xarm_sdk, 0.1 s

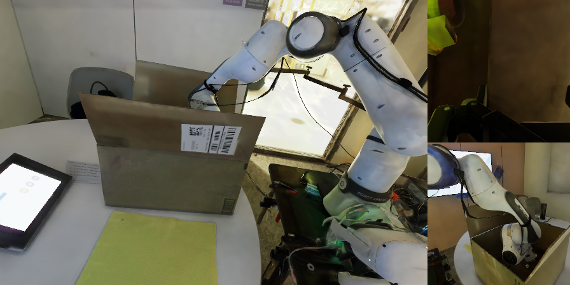R 747 -104 174, 89 41 -21, 18 10 98, 87. Camera 467 527 628, 1 -86 -52, -98 -10 15
arm.set_servo_cartesian([747.2, -104.4, 174.4, 101.9, 1.1, 115.2])
arm.set_gripper_position(850)

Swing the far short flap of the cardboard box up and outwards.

arm.set_servo_cartesian([719.2, -96.8, 220.3, 111.4, 0.2, 117.9])
